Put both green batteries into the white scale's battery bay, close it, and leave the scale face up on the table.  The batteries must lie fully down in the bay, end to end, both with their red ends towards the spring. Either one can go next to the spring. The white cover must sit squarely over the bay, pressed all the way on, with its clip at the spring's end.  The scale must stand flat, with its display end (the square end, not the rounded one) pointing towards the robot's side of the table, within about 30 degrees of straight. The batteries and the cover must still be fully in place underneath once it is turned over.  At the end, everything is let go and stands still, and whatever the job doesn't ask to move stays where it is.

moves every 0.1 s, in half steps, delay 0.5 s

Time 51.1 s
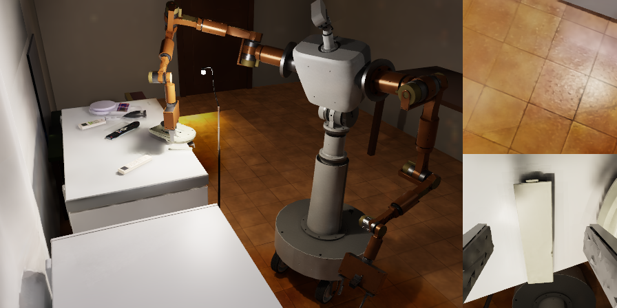C526 R431694680500600501504499600047e426575749 L610790523465587466431500572084e698702601 E447546

R506544501
R502524502
R500510500
R500504500
hold
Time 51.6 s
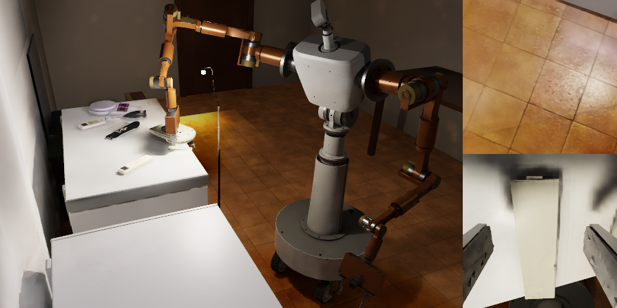C526 R432705680500600500499500600047e425578746 L610790523464587466431500572084e698702601 E447546

hold
R501504496
R503506490
R501504492500500500473
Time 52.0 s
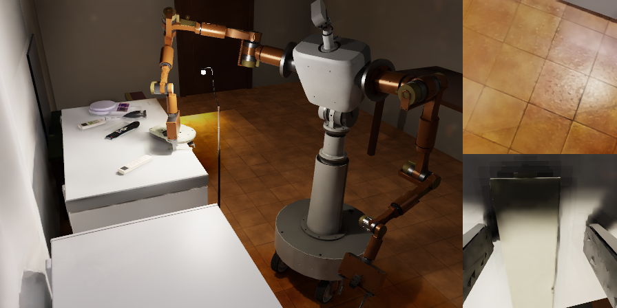C526 R432707680500600500499500600047e424579744 L610790523464587466431500572084e698702601 E447546

R500502498500500500473
R500502500500500500489
R500500500500500500493
R500500500500500500493
R500500500500500500493
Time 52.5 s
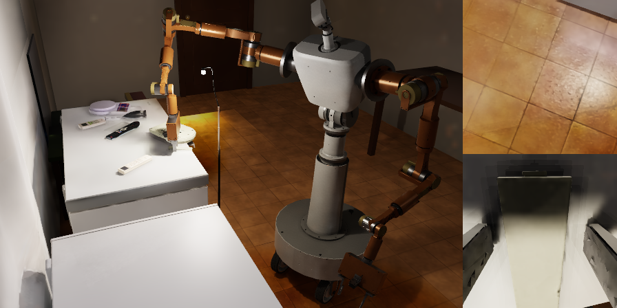C526 R432708679500600500498500600029e424580743 L610790523464587466431500572084e698702601 E447546

R500490502
R502480504
R501468506500502500490
R495460511500504500490
R487454526500516500490
R481452541502526500490
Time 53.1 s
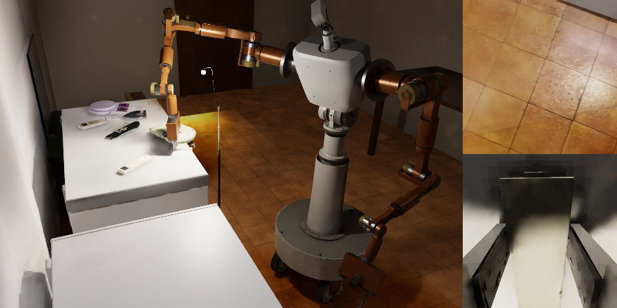C526 R432707679500600500498500600028e424579744 L610790523464587466431500572084e698702601 E447546

R471462562502540500490
R463470577500550500490
R456488586500554500490
R455502588500556500490
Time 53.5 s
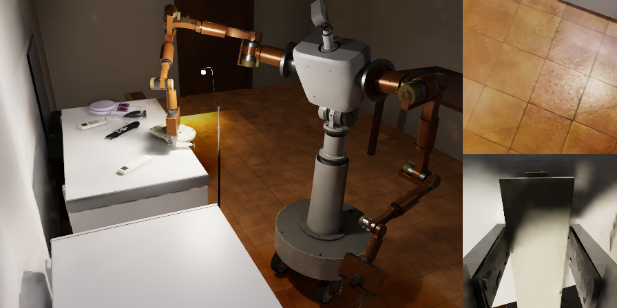C526 R431699681500600500503500600028e426577750 L610790523465587466431500572084e698702601 E447546

R465508575500546500490
R473508558500534500490
R484508534500522500490
R492508519500512500490
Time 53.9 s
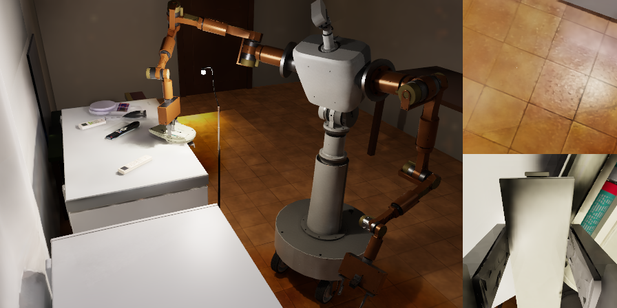C526 R424693696501600501537499593028e429576766 L610790523464587466431500572084e698702601 E447546

R497506508
hold
hold
hold
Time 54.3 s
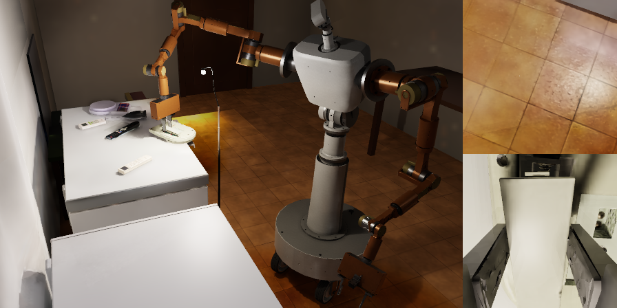C526 R418695710501600501561498579028e432578779 L609790523464587466431500572084e697702601 E447546

hold
R502506498
R501510494
R501514494
R499518496500502500490
R500514500
R500510500
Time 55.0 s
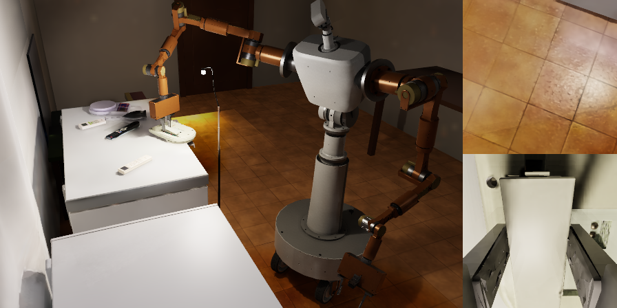C526 R418696710501600501562499578028e432578780 L609790523464587466431500572084e697702600 E447546

R500504500
hold
hold
hold
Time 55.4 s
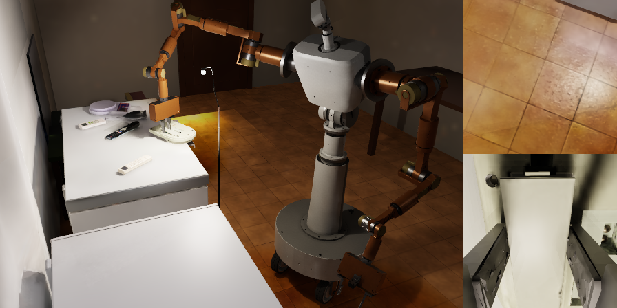C526 R418699709501600501563499578028e431578778 L609790523464587466431500572084e697702600 E447546

R500500498500500500514
R500500500500500500507
hold
hold
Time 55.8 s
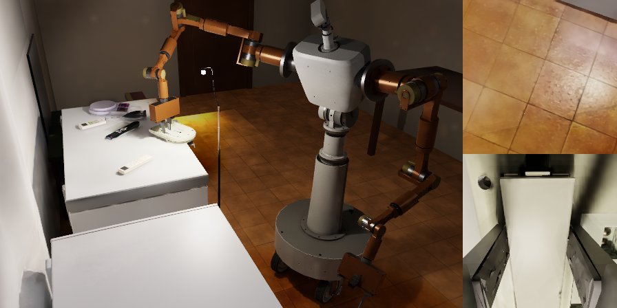C526 R418699710501600501563499578028e431578778 L609790523464587466431500572084e697702600 E447546

hold
hold
hold
R502488498
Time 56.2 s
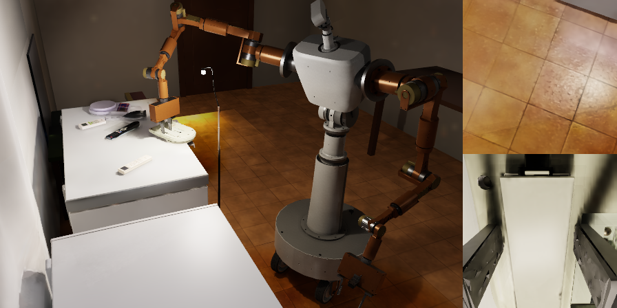C526 R418699710501600501563499578035e431578778 L609790523464587466431500572084e697702600 E447546

R504476499
R500482500498500500475
R494492501498500500475
R492498503500500500492
R494498503
R498504500
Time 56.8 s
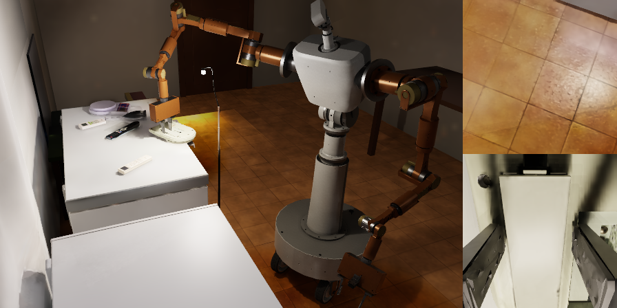C526 R418697710501600501563499578027e432578779 L609790523464587466431500572084e697702600 E447546

R500510498
R500514498
R500516502
R500514502
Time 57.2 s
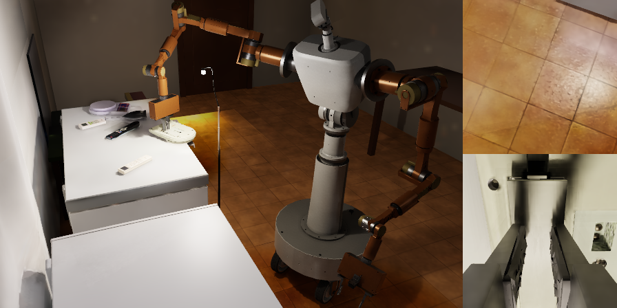C526 R417696710500600501563499578011e432578780 L609790523464587466431500572084e697702600 E447546

R502512500
R502508500
R500506500
hold
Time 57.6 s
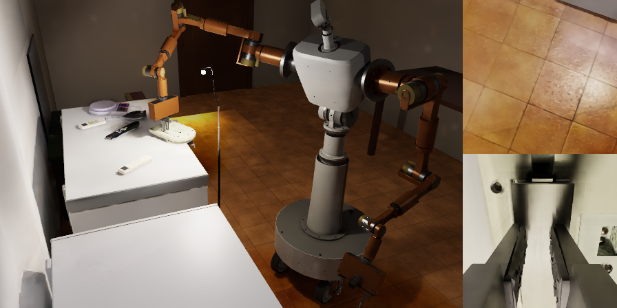C526 R417698710500600500563500578011e432579779 L609790523464587466431500572084e697702600 E447546

hold
R502486502
R502474502
R505448507500500500529
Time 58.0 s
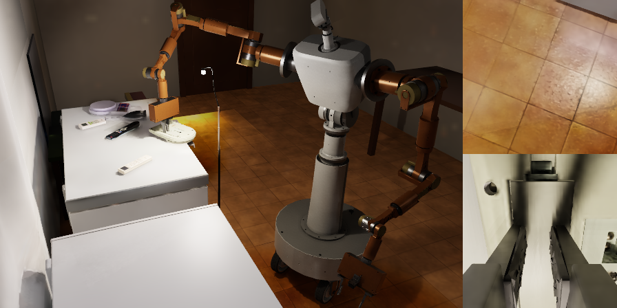C526 R417699710500600500563500578011e431579778 L609790523464587466431500572084e697702600 E447546

R510426513500500500529
R509436511498500500511
R507454509
R504476503
